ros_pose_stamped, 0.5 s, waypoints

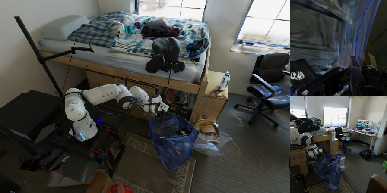R 533 -536 562, 10 -35 -93, 90 44 -7, 8. Camera -462 -648 1799, 69 24 -69, 33 -94 0
pose: {position: {x: 0.5327, y: -0.5362, z: 0.5616}, orientation: {x: 0.515, y: 0.837, z: -0.126, w: 0.136}}
gripper: {position: 0.0082}

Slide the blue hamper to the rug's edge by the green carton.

pose: {position: {x: 0.5532, y: -0.5403, z: 0.5849}, orientation: {x: 0.520, y: 0.835, z: -0.125, w: 0.133}}
gripper: {position: 0.0005}
